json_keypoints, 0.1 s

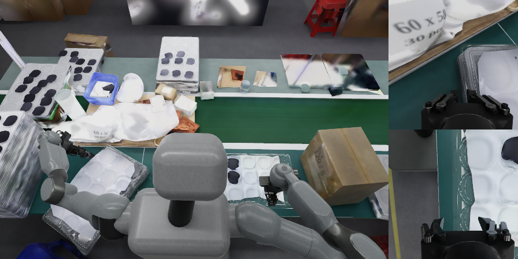R 205 -417 128, 0 -7 -100, 100 1 0, 70. L 459 559 65, 17 -48 -86, -60 -75 30, 18. Camera -187 -49 1340, 55 1 -83, 2 -100 0
{"right": {"points": [205.7, -408.3, 247.7, 160.4, -417.1, 128.1, 250.3, -415.9, 127.8]}, "left": {"points": [438.0, 616.2, 168.7, 447.3, 544.5, 71.1, 470.0, 572.8, 59.8]}}

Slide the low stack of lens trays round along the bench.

{"right": {"points": [205.2, -408.6, 247.6, 159.6, -417.4, 128.0, 250.1, -416.2, 127.7]}, "left": {"points": [444.3, 587.5, 169.5, 446.8, 513.4, 73.1, 472.5, 541.6, 60.4]}}
